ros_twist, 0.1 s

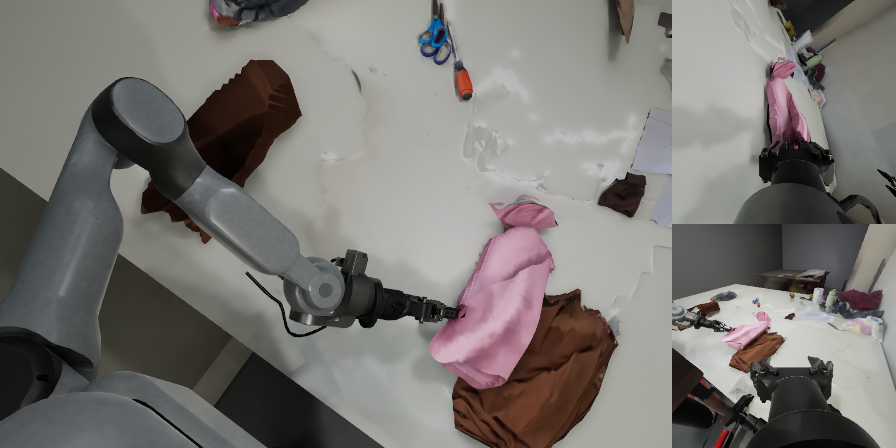R 297 -578 266, 70 39 -60, 48 -87 0, 89. L 435 -132 92, 49 -76 -43, -7 -52 85, 19. Camera 148 -59 985, 32 21 -92, 56 -83 0

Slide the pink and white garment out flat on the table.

right_twist: {linear: {x: 0.000, y: 0.000, z: 0.000}, angular: {x: 0.00, y: 0.00, z: 0.00}}
right_gripper: {position: 0.089}
left_twist: {linear: {x: 0.000, y: 0.000, z: 0.000}, angular: {x: 0.00, y: 0.00, z: 0.00}}
left_gripper: {position: 0.000}
